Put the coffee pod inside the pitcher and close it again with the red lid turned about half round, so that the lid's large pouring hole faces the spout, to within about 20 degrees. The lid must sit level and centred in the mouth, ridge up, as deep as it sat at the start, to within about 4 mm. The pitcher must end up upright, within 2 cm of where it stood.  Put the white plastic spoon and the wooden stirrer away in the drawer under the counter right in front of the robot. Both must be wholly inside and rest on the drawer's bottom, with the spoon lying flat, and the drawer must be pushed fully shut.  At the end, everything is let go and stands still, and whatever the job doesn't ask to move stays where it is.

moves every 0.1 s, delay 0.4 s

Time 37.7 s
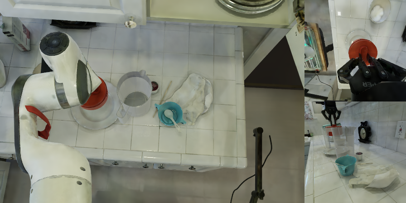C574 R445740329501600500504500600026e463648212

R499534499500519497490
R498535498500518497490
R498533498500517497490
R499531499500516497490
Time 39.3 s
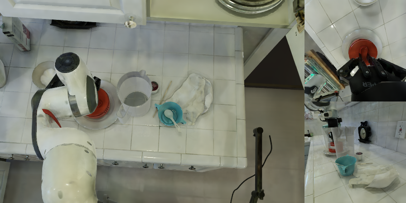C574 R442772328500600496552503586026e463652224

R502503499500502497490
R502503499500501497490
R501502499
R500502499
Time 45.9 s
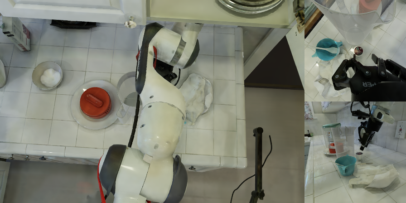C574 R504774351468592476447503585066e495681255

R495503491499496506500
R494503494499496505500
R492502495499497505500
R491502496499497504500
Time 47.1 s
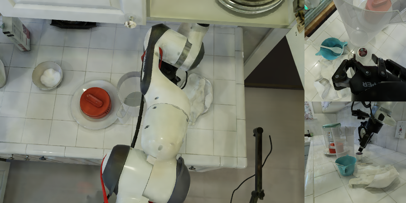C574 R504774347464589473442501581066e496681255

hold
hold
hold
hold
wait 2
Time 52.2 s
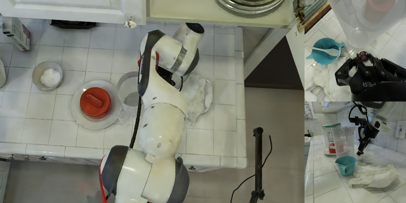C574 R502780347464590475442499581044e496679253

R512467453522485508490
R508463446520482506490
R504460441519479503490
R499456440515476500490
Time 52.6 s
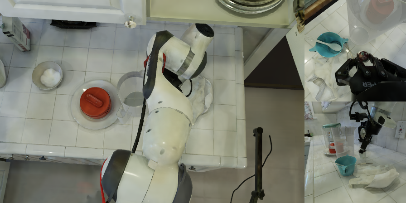C574 R508774346460591486436484575044e497674248

R495454442513474497490
R491453446510473494490
R488452448507472493490
R487453453505472491490
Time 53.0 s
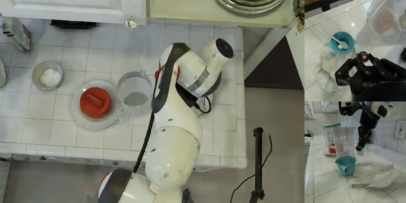C574 R513764335457590495425467557044e495663235

R490456456504471489490
R491459462504471488490
R492462466503471488490
R491465471503472488490
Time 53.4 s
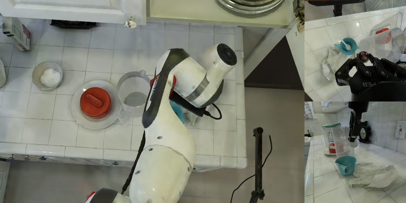C574 R512752326461592495413465536044e489656226

R490467476503472488490
R488471480504471488490
R486473483504471488490
R484477485504471488490
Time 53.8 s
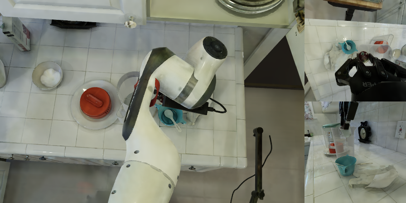C574 R510738320473596492404474507044e480651219

R483480488504471488490
R480485491504471489490
R479489494505472489490
R477495499506472489490
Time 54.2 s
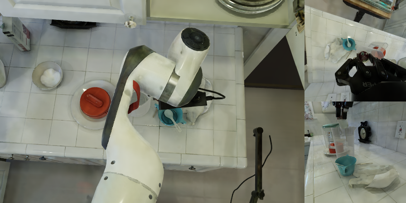C574 R506729320484598492404483480044e474649214

R477499501507471489490
R476503503507471489490
R478505504507472489490
R486504499505480491490
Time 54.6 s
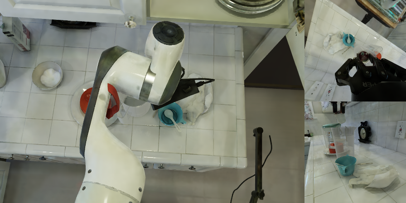C574 R499725321492600494410490457044e470648211

R490505499505481492490
R494504500505483492490
R496504500505484493490
R497504500505485493490
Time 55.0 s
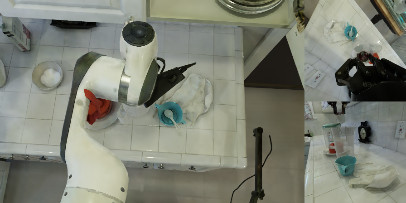C574 R490725326499600501424500435044e467647209

R498504499504487493490
R499503498504488493490
R500502497503490494490
R500502497503490494490
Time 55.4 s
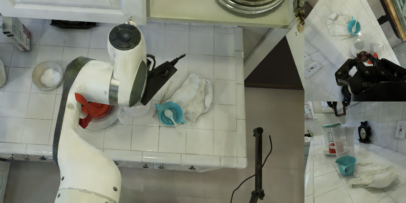C574 R486727329502600506434505425044e465647208

R501502498504489494490
R501502499504489494490
R502501496503491495490
R503500493502494495490
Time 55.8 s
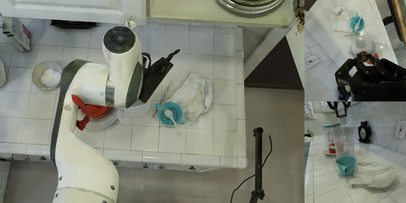C574 R485728332503600510442509419044e465647208

R504500491501496495490
R504499491501497495490
R504499491501497495490
R504499491501497495490
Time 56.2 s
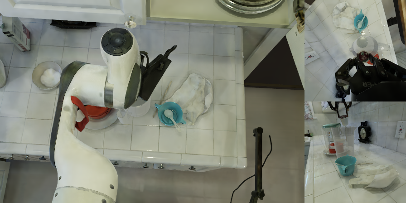C574 R484728334503599513448512416044e465647208

R503499491501497496490
R502499493500498497490
R502500495
R502500499
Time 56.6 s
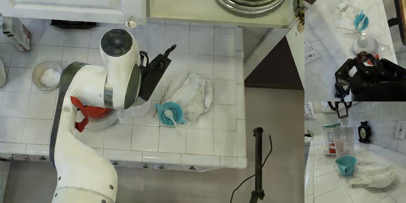C574 R484728333504599513449514415044e464647207

R502501501
R502501502
R501501503
R500500503
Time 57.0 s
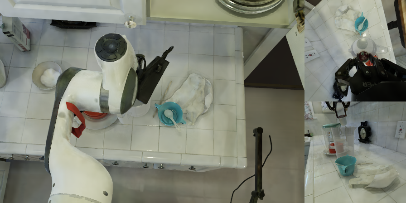C574 R484728331507599513451515414044e463647205

R499500503
R499500503
R499500503
R499500503
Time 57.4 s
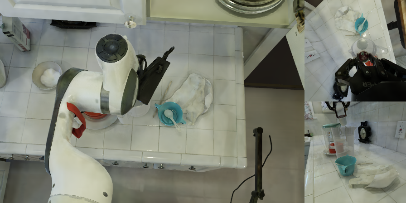C574 R485728331507599513451515414044e463647205

R499500503
R499508503499500502490
R499515503
R499529502497500503490
R498540501495500503490
R498534500496500503490
R499538500495500503490
R499537499495501502490
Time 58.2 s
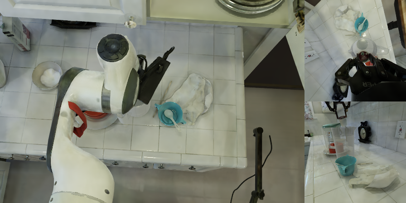C574 R485731331506599512451514414044e464647207

R499534498496501501490
R499533498496501501490
R498529498497501501490
R498525497497501501490
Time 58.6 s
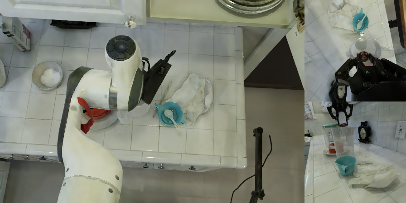C574 R485741332503600508451508413044e467648211

R498520497
R498516497
R498514496
R498512496498501499490
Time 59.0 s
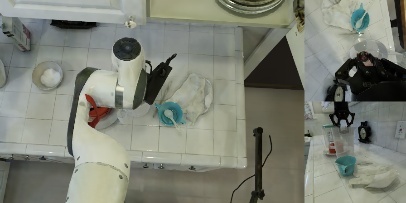C574 R485750332500600504451504413044e470649216

R498512495
R498512496
R498512496
R498510497
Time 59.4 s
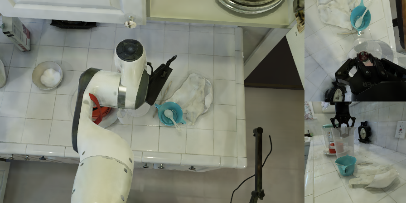C574 R485755332499600503451502413044e471650218

R498507497
R498505497
R498503497
R498503496
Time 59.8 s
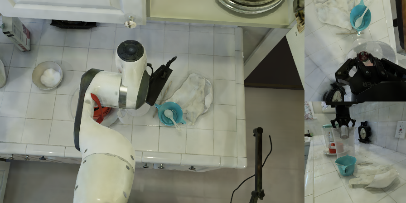C574 R485757332498600501452501412044e472650220

R498503496
R498503496
R499501497
R500500497
R502498498
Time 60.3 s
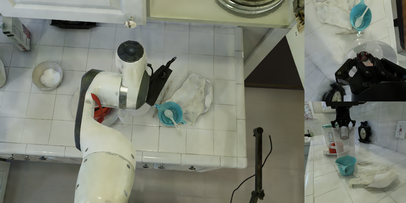C574 R485758332499600501452501412044e472650220

R502498498
R501498498
R500498498
R500498499
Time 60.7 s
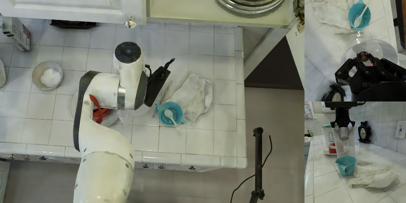C574 R484759332499600501451501413044e472650220

R499498499
hold
hold
hold
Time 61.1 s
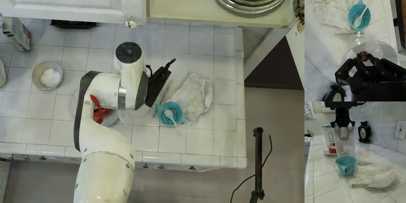C574 R485759331500600501450501413043e472650220

hold
hold
R500500500500500500514
R500500500500500500507
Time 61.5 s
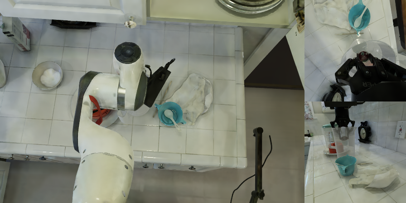C574 R484759331500600501450501413043e472650219

R500500500500500500507
hold
hold
hold
hold
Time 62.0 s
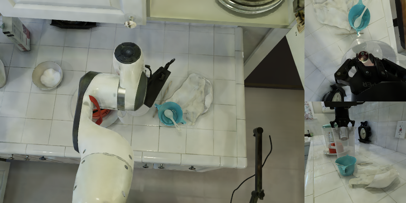C574 R484758331500600501450501413049e472650219

hold
hold
hold
hold
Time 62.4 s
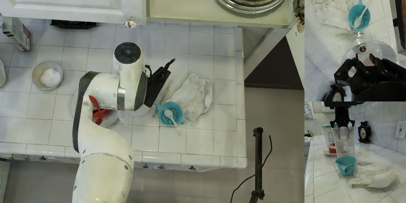C574 R484758331500600501450501413050e471650219

R500490498
R500480495
R500470495501500499500
R499462494502500498500
R499458496503500499500
R498457497503500499500
R497458498503500500500
R497459500503500500500
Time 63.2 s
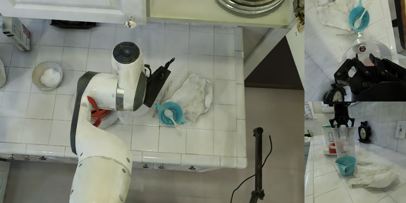C574 R485754331502600503450504413050e470649216

R490465501503500501500
R483471503503500502500
R468481503503501503500
R457488504502501503500
